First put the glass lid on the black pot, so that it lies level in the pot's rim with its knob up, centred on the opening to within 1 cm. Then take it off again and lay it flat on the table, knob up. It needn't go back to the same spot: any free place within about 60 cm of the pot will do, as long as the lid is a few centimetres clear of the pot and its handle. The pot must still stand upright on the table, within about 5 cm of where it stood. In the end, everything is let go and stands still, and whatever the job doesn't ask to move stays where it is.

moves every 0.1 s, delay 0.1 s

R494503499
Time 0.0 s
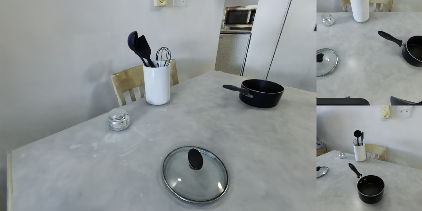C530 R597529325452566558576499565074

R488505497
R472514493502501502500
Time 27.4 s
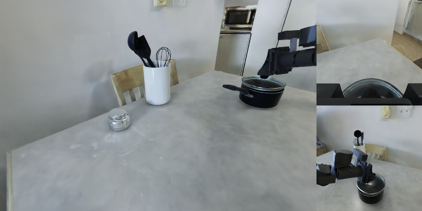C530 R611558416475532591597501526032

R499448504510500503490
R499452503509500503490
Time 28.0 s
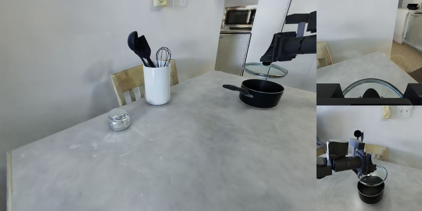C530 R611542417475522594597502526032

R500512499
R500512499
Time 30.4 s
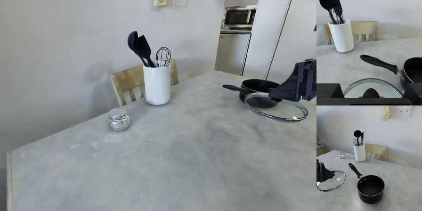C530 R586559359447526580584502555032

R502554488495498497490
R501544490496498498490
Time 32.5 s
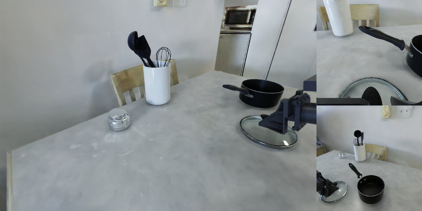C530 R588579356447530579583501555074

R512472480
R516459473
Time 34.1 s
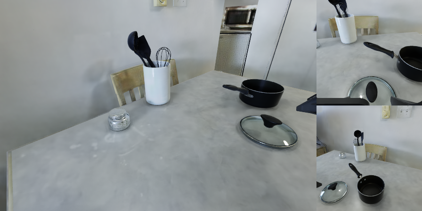C530 R597556342446530579583501556074

R500503500
R500502500
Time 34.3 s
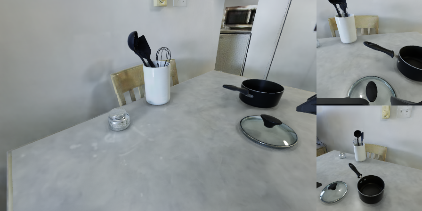C530 R597556342446530579583501556074

R500503500
R500502500
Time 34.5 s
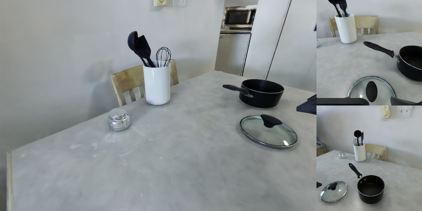C530 R597556342446530579583501556074

R500502500
hold
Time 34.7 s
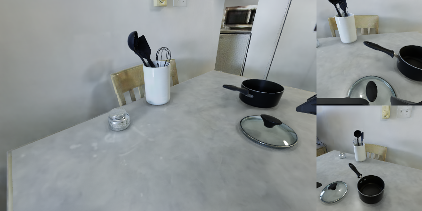C530 R597556342447530579583501556074

hold
hold
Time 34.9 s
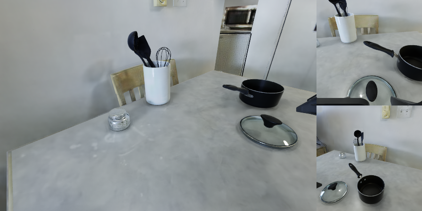C530 R597556342447531579583501556074

hold
hold
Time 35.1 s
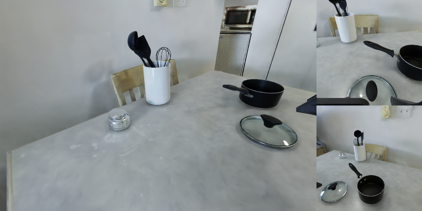C530 R597557342447531579583501556074

hold
hold
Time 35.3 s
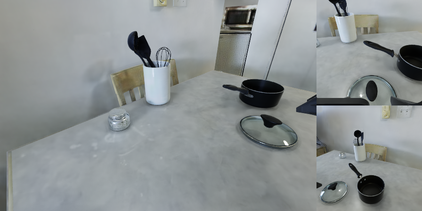C530 R597557342447531579583501556074

done
